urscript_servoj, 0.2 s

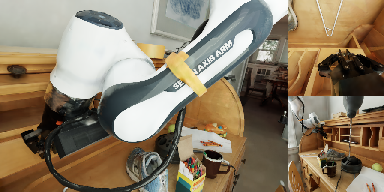R joints 18 35 2 -96 -32 156 48, 747 256 192, 50 -3 -87, 6 100 0, 22. Camera 359 468 451, 52 -82 -25, -83 -55 10
servoj([0.3121, 0.6128, 0.0364, -1.6698, -0.5509, 2.7313, 0.8400])
rq_move(188)

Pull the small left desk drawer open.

servoj([0.3285, 0.5755, 0.0232, -1.7309, -0.5701, 2.7510, 0.8718])
rq_move(255)
